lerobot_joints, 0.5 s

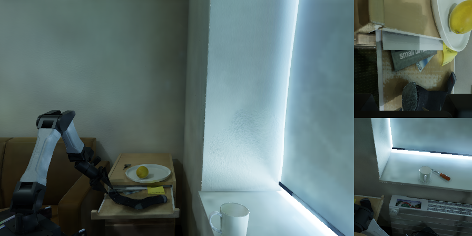R joints 32 127 70 -7 39 -23, 414 114 54, 62 -36 -70, 46 -56 69, 33. Camera -311 -813 568, 81 58 -14, 58 -81 1
{"j1.pos": 31.8, "j2.pos": 126.8, "j3.pos": 69.9, "j4.pos": -6.8, "j5.pos": 39.2, "j6.pos": -23.2, "grip.pos": 44}

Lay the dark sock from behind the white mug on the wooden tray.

{"j1.pos": 34.1, "j2.pos": 112.2, "j3.pos": 76.5, "j4.pos": -29.7, "j5.pos": 42.0, "j6.pos": -19.7, "grip.pos": 44}
